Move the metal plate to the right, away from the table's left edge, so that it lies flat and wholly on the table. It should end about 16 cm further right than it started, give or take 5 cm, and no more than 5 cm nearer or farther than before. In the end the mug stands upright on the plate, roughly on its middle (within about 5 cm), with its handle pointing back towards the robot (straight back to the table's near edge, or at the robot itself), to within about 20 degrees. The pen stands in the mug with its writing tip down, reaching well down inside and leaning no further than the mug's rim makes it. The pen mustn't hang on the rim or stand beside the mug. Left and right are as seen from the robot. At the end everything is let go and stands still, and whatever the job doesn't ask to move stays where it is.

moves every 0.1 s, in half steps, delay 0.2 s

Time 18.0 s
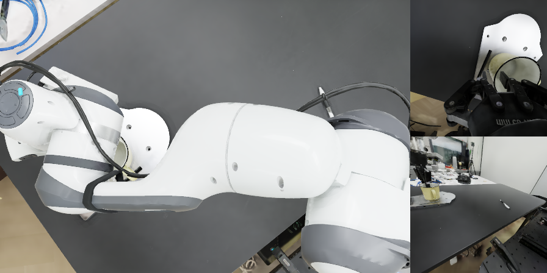C583 R442729276505600497590495457036e551631249

hold
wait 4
R500474500
R500448500
R502414498
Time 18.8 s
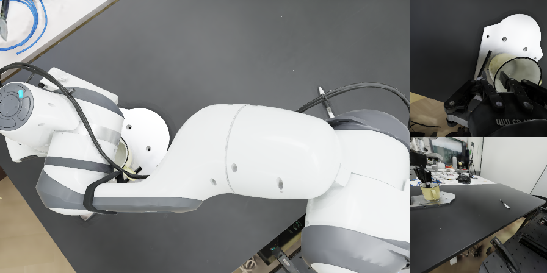C583 R442728276504600498590495457036e552629248

R504404496
R502422498
R502444498
R500478498
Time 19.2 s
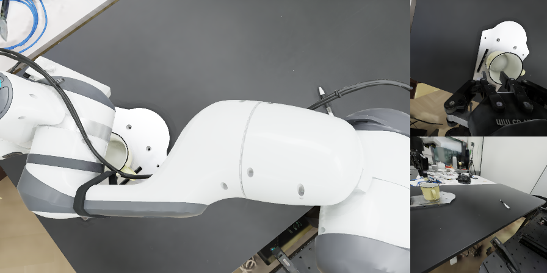C583 R442712276504600499590496457036e553624247

R500494498
hold
hold
hold
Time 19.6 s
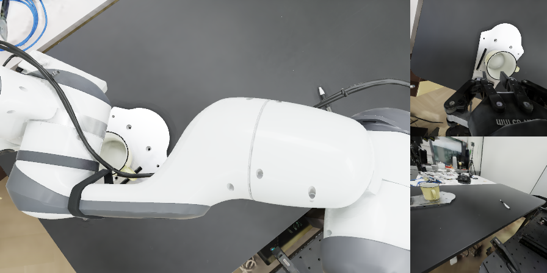C583 R442707276505600499590495457036e554622247

hold
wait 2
R504502502500502500500e502500502
R515504515500510498500e507492507
R529510533500520498500e515480513
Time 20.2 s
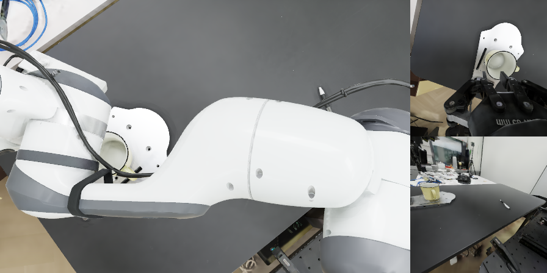C583 R442707276505600498590495457036e555621248

R548514550502530498500e525466518
R565518562502540498500e536454521
R584522570504550496500e542448522
R601526579505558494500e548444520
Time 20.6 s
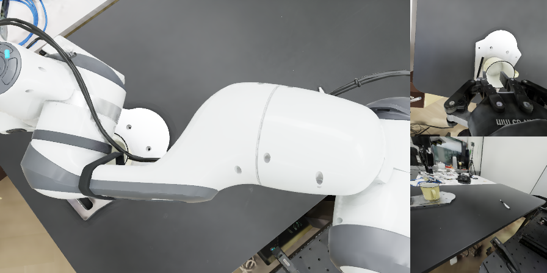C583 R451710286506600498578494438036e559617251

R623530583505564494500e557440519
R641532583502570496500e563436516
R660530580504576496500e569432510
R674530572504580496500e572434502
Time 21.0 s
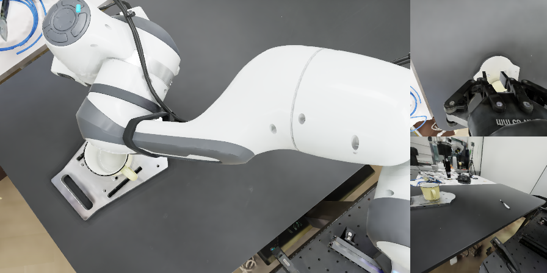C583 R476716304510599496539493408036e570606255

R684530556504582496500e573436496
R693530543504584496500e575440491
R692526527505584494500e574446484
R686524508502582496500e568450478
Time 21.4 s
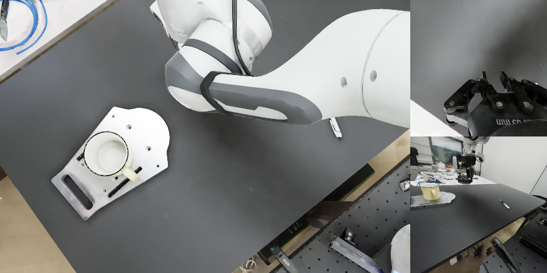C583 R515722318510599492476495403036e584593256

R673522493502578496500e565456474
R660520482504572496500e559460471
R639516472504564496500e553466470
R617512468502556498500e543472470
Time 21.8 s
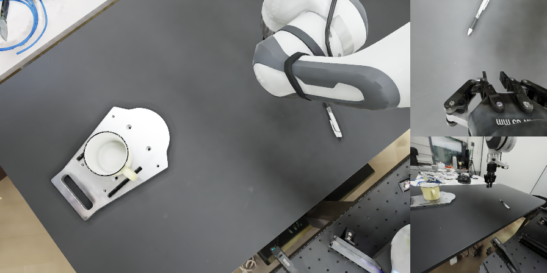C583 R553727319509599488425498433036e597585252

R591510470502546500500e534478475
R564506476502532500500e524486482
R536504481502518498500e515492487
R511500493500508500500e505496494
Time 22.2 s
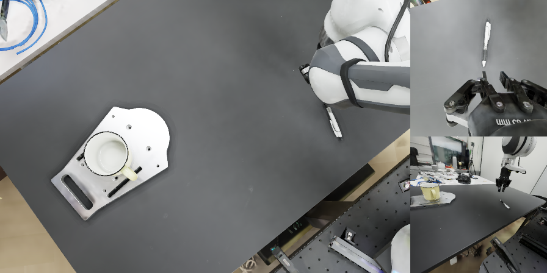C583 R573730313505599487407500463036e605580248

hold
hold
hold
hold
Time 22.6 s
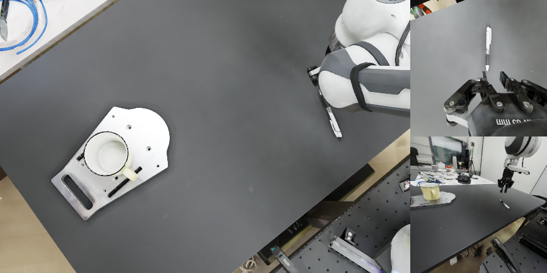C583 R574730312505599487406500466036e606579247

R510510477
R520522454
R525528440
R523524440
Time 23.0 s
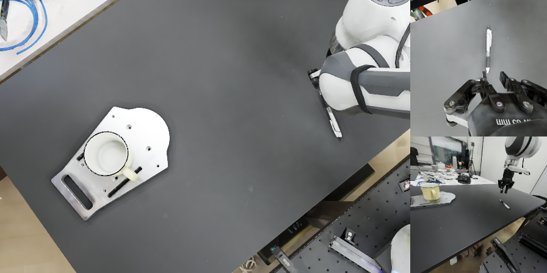C583 R576732307505599486406500466036e606579246

R521524442
R521526440
R521530446502498500500
R520530450
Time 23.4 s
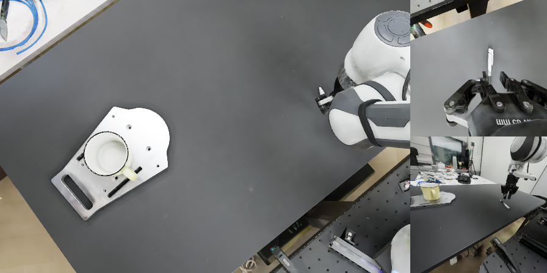C583 R581738295505599486406500466036e607578245

R511536471
R503542488
R498536500
R500522500
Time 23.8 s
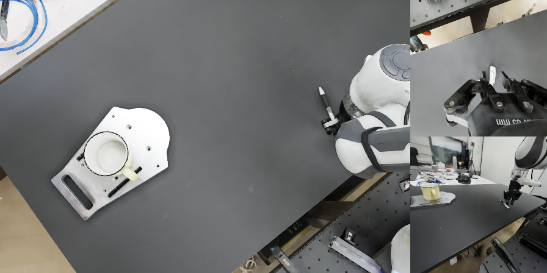C583 R584745288506599487406501465036e605579246

R500506502500500500464
R498500502500500500464
R498500500500500500467
R500500500500500500477
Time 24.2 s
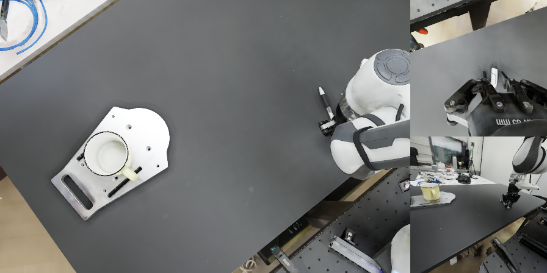C583 R584748288506599487406501465023e603582250

R500500498500500500487
R500500500500500500488
R500500500500500500488
hold
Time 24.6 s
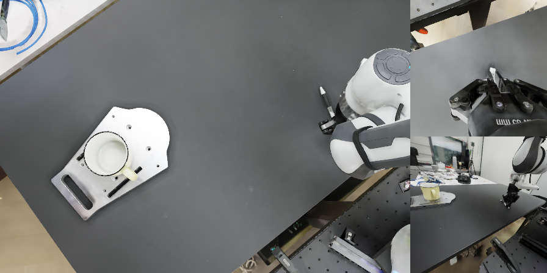C583 R584748288506599487406501465013e604580248

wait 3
R500472500
R500442500
R502404498
R502390496
R500408496
R500432496
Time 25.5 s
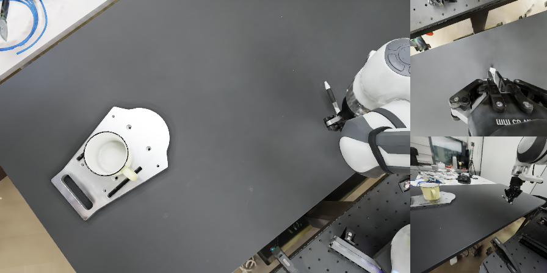C583 R584732288505599487406501465013e611575236

R500472498
R500492500
hold
hold
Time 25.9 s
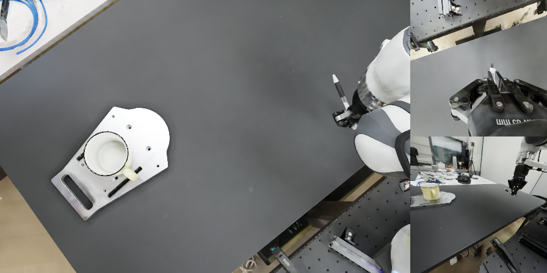C583 R584723288506599487406501465013e618572225

hold
hold
hold
R494500503500502502490e498500504
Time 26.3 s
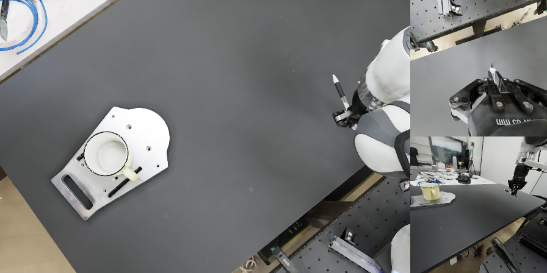C583 R584723288506599487406501465013e618572225

R475498510496510502490e491502515
R446494519492522503490e479506528
R414488525487530507490e466510541
R383484526483536511490e458514548
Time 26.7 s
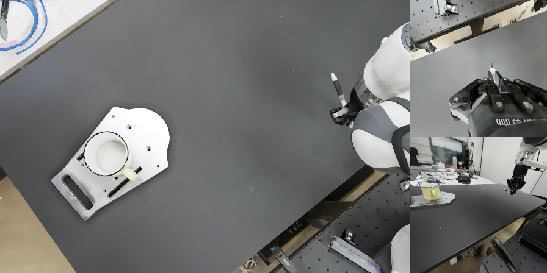C583 R579722290503599485404499473013e615573228

R356482519479540510490e449520554
R328480513473542512490e437528559
R301476501467544515490e427534558
R282470485462544517490e423542553
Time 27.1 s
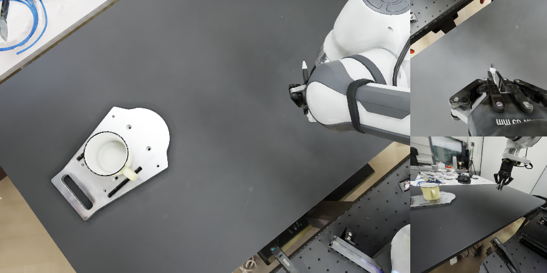C583 R550719294490595472401490504013e605577238

R272462470456540518490e420548547
R266452449452536518490e418554539
R267444435450530518490e417558531
R280436426450524518490e422560523
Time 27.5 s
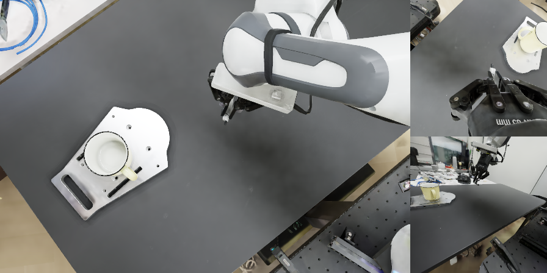C583 R503711287467581451409486538013e589586247

R300432418450518516490e428560516
R326430419453514514490e435558510
R356432425457510512490e445552505
R389440436465506511490e456544500
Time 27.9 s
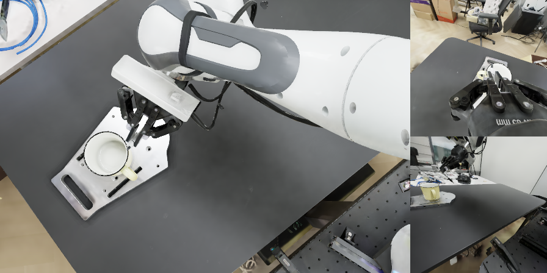C583 R460698270451555432417494555013e574598251

R424454453473502508490e468534499
R456468474484500505490e482520500
R483484492494500503490e494508501
R498492502
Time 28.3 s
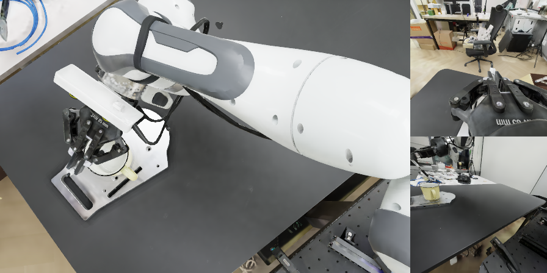C583 R443689259447538424418501557013e567605251

R500494500
R500492500
R500492498
R500496498
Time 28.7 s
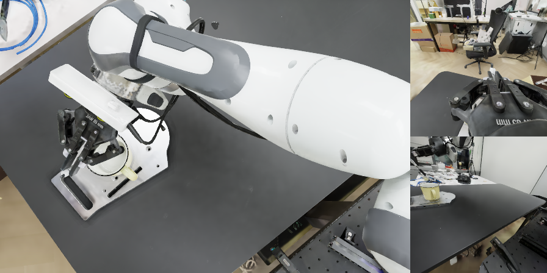C583 R443689259447538424418500558013e566606251

hold
hold
hold
hold
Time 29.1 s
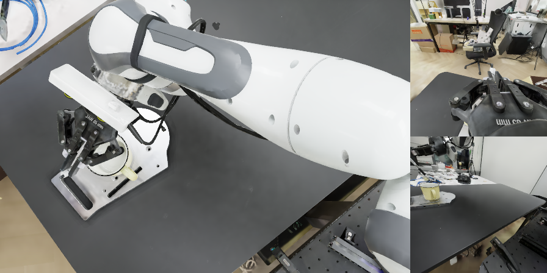C583 R443688259447537424418500558013e566607252

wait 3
R502526504
R503552506
R507572511
R505568510
R507562513
R507564513
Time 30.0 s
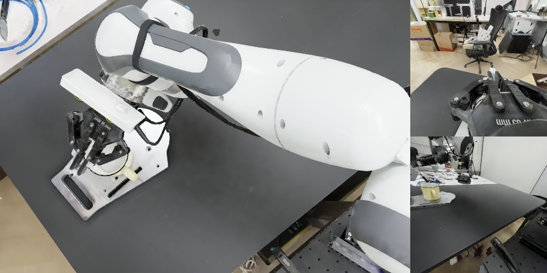C583 R444701261447537424418500558013e563612254

R507564513
R505558512
R503538506
R502524504
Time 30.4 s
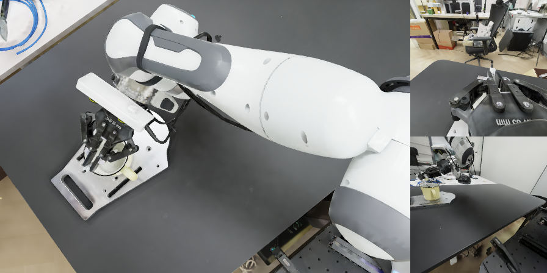C583 R446715263447537424418500558013e561618257

R500508502500500500522
R498502502500500500522
R500500500500500500522
R500498498500500498512
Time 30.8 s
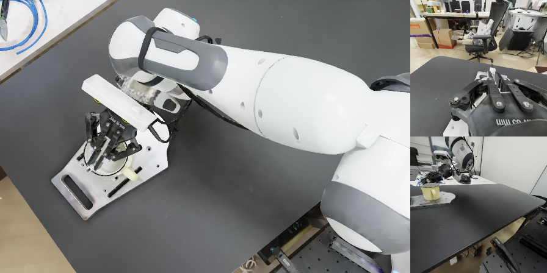C583 R446718264446537424418500558022e560621258

hold
hold
hold
hold
